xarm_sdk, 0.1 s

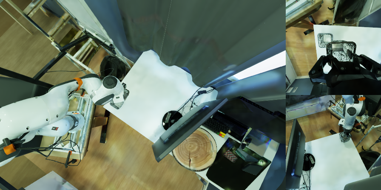R 362 266 231, 0 0 -100, 40 92 0, 61. Camera 543 128 1143, -2 16 -99, 99 13 0
arm.set_servo_cartesian([362.3, 266.3, 230.6, -179.9, -0.2, 156.4])
arm.set_gripper_position(592)

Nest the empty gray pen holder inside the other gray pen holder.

arm.set_servo_cartesian([363.2, 267.2, 231.6, -179.9, -0.2, 156.4])
arm.set_gripper_position(843)
